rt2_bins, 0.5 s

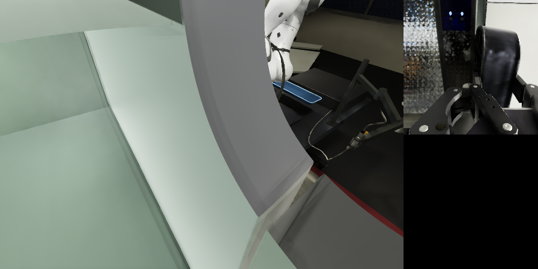R 545 81 641, 95 -31 2, -2 1 100, 44. Camera 886 615 957, -45 -61 -66, -80 60 0

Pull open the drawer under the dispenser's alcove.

0 128 128 128 128 128 128 51
